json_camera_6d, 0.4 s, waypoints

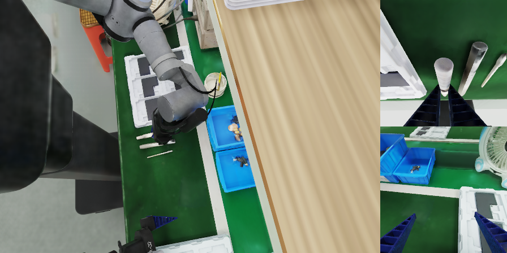R -27 300 504, 79 -9 61, 31 91 -27, 103. L -137 29 710, -40 33 85, 18 94 -28, 15. Camera 707, 0 -29 -96
{"right": {"position": [-0.027, 0.300, 0.504], "rotation": [0.532, -0.408, -0.742, 0.313, 0.909, -0.275], "gripper": 0.103}, "left": {"position": [-0.137, 0.029, 0.710], "rotation": [0.899, -0.036, 0.436, 0.176, 0.942, -0.284], "gripper": 0.015}}

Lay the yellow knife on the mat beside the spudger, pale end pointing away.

{"right": {"position": [-0.027, 0.300, 0.504], "rotation": [0.532, -0.408, -0.742, 0.314, 0.909, -0.275], "gripper": 0.103}, "left": {"position": [-0.138, 0.030, 0.714], "rotation": [0.899, -0.036, 0.437, 0.176, 0.942, -0.284], "gripper": 0.025}}
